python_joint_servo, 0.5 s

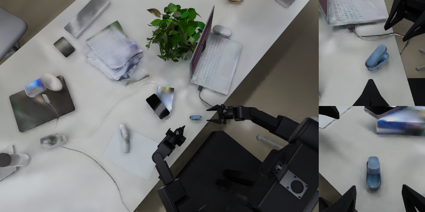R joints 16 22 6 -109 -18 27 28, 323 -146 78, 69 56 -46, 64 -77 1, 55. L joints 25 -19 -30 75 27 -68 -21, 385 4 102, 1 -93 -37, -100 -1 0, 0. Camera 369 223 1244, 16 -19 -97, -75 -66 0
right.servo_j([0.280, 0.376, 0.101, -1.908, -0.321, 0.473, 0.480])
right.gripper.move(0.055)
left.servo_j([0.432, -0.329, -0.529, 1.315, 0.463, -1.179, -0.359])
left.gripper.move(0.000)

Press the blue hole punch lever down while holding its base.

left.servo_j([0.497, -0.299, -0.592, 1.236, 0.415, -1.239, -0.285])
